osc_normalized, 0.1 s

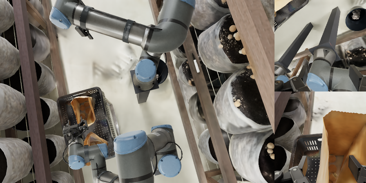R -473 96 1015, -10 75 -66, 99 5 -10, 70. L -221 476 1288, 26 -41 -88, 53 82 -22, 71. Camera -117 -30 2192, 4 18 -98, 97 -23 0

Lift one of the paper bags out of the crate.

[-0.002, 0.007, -0.011, 0.000, 0.000, 0.000, -0.01, 0.000, 0.000, 0.000, 0.000, 0.000, 0.000, 0.33]
